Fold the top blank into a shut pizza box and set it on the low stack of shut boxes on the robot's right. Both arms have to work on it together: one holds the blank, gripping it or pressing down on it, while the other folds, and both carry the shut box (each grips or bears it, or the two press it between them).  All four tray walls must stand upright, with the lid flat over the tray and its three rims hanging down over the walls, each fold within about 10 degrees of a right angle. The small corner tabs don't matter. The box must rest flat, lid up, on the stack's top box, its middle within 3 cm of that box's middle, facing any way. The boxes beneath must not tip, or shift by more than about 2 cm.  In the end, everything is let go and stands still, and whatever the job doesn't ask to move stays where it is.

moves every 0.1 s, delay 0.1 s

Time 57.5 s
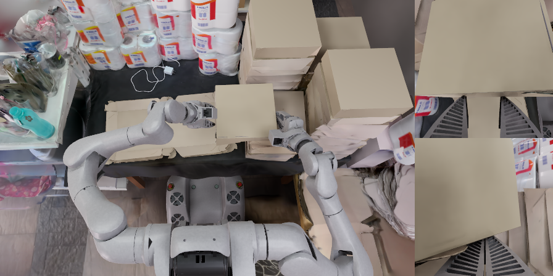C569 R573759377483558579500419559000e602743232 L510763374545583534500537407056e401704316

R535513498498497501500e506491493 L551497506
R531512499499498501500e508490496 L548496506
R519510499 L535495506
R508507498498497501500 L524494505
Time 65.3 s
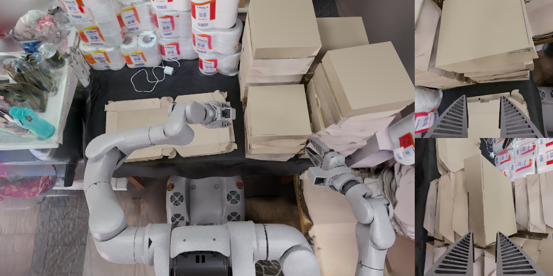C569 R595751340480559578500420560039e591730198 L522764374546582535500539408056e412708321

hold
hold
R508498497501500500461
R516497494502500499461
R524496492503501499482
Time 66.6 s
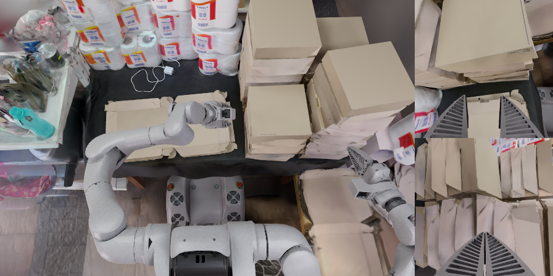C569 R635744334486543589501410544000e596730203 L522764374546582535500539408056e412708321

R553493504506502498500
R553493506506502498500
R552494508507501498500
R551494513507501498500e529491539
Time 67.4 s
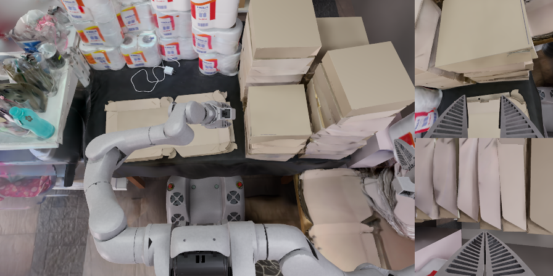C569 R675741341493527596500404527000e615726231 L522764374546582535500539408056e412708321

R515497513
R510498510502500499500e510484516
R507498507e508484508
R504505502
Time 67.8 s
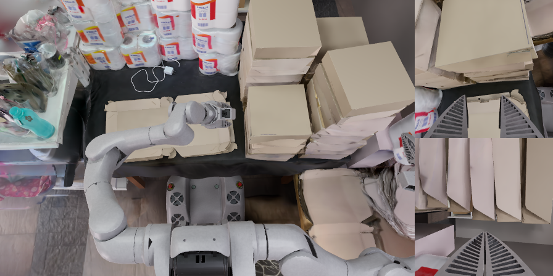C569 R680739345494523597500403523000e618722239 L522764374546582535500539408056e412708321

R500505501
R498504500
R499504500
R500503500
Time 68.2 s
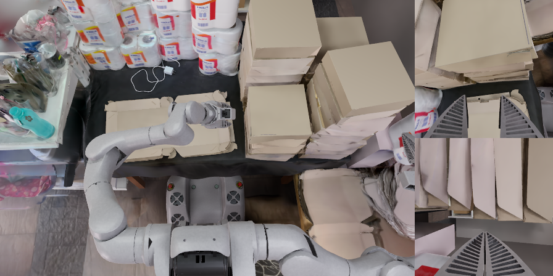C569 R680739345494524597499403524000e619721240 L522764374546582535500539408056e412708321

R500503501
R500502501
R500502500
hold
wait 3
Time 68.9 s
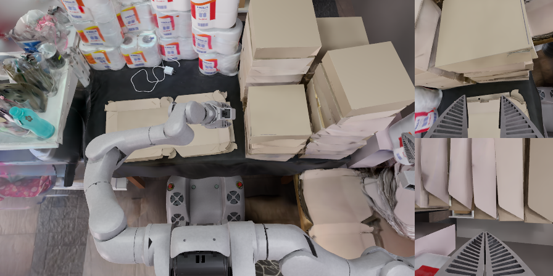C569 R680740345494524597499403524000e619721240 L522764374546582535500539408056e412708321

R500503509
R500504518
R500502528
R501502533e504493514
R501502540e505491518
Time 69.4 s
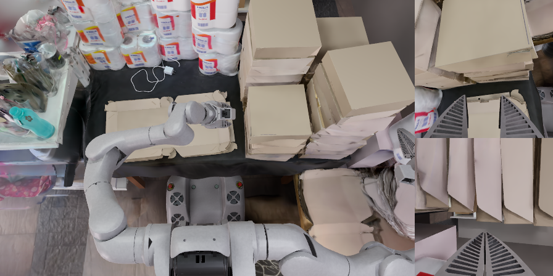C569 R679744355493525597500403525000e619721245 L522764374546582535500539408056e412708321

R501503544
R500496539
R500489532503500500500
R496491517
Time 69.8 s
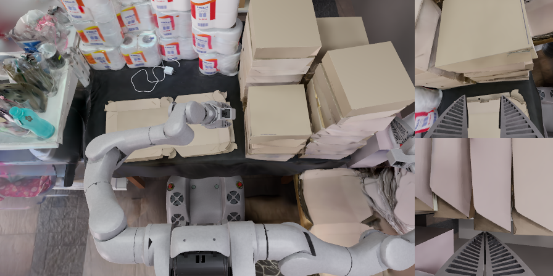C569 R678749369493527596500404527000e619721249 L522764374546582535500539408056e412708321

R495487506e499502483
R488498492e496506465
R485504483
R486507482
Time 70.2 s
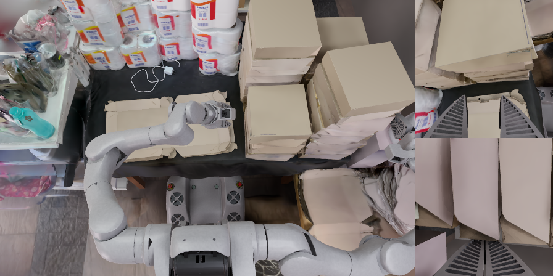C569 R674744368493524597499403524000e618722244 L522764374546582535500539408056e412708321

R489506486
R491502490
R493500493
R496500495
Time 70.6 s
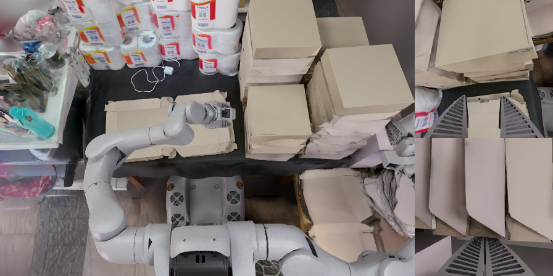C569 R670746364493525597499403525000e616725235 L522764374546582535500539408056e412708321

R497499497
R498498498
R499497499
R500497500
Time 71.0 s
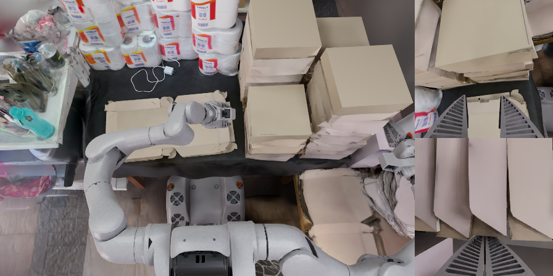C569 R669746363493525597499403525000e616725233 L522764374546582535500539408056e412708321

R500497501
R500497501
R500497501
R500498500
R500498500
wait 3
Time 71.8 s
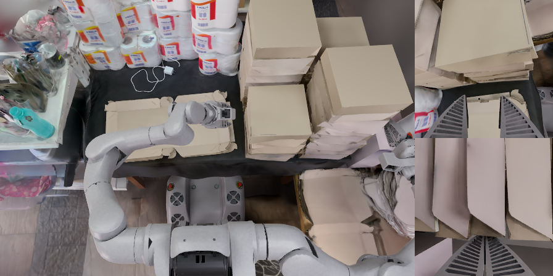C569 R670745363493525597500403525000e616725234 L522764374546582535500539408056e412708321

hold
R506499498
R512499495
R510496479
R506496463
R502500459
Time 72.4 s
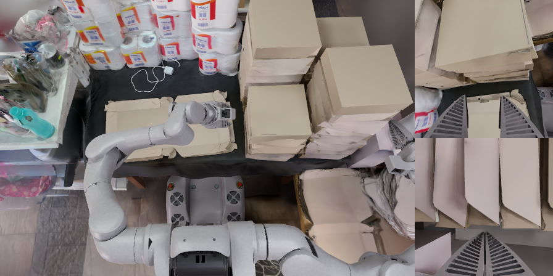C569 R674741355493523597500403523000e617723233 L522764374546582535500539408056e412708321

R498504464e495492471
R495503472e496490474
R496502477
R498501485
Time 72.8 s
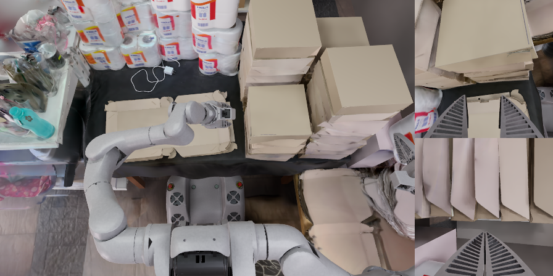C569 R673742344493524597499403524000e616720225 L522764374546582535500539408056e412708321

R498500490
R498500495
R498500498e500495495
Re500495496
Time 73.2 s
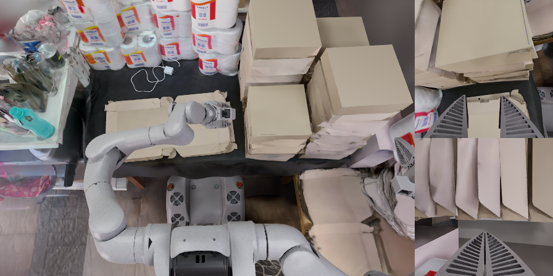C569 R673741341493524597500403524000e615720222 L522764374546582535500539408056e412708321

R500502500
hold
hold
hold
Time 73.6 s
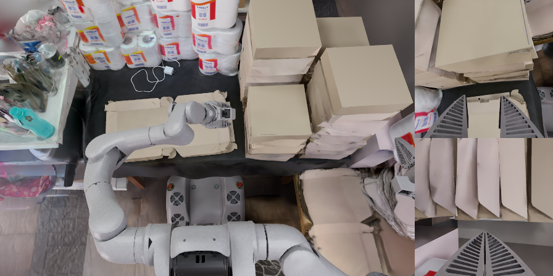C569 R673741341493525597500403525000e615719222 L522764374546582535500539408056e412708321

R499501500500500500540
R500501500500500500540
R500501500500500500528
R500501500500500500506
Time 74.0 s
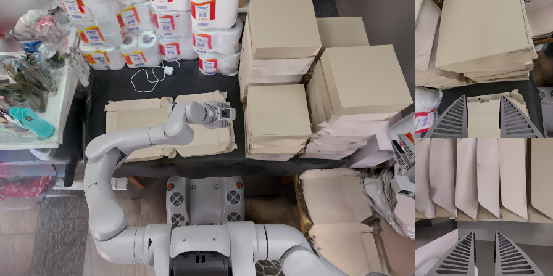C569 R673741341493524597500403524038e615719222 L522764374546582535500539408056e412708321

hold
hold
hold
hold
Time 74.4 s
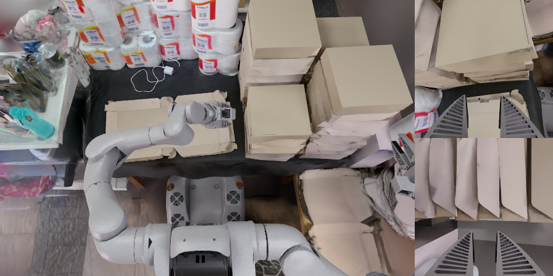C569 R673741341493524597500403524039e615719222 L522764374546582535500539408056e412708321

hold
hold
hold
hold
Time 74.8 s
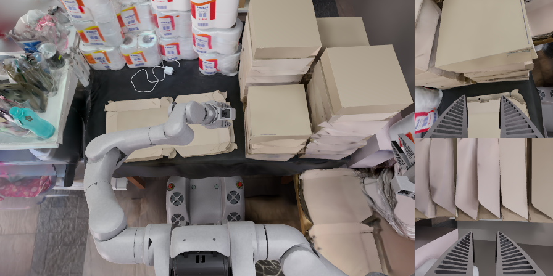C569 R673742341493524597500403524039e615719222 L522764374546582535500539408056e412708321

hold
hold
hold
hold
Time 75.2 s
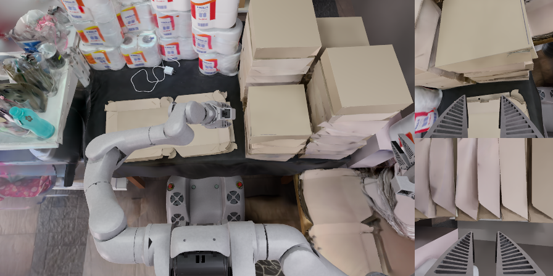C569 R673742341493524597500403524039e615719222 L522764374546582535500539408056e412708321

done
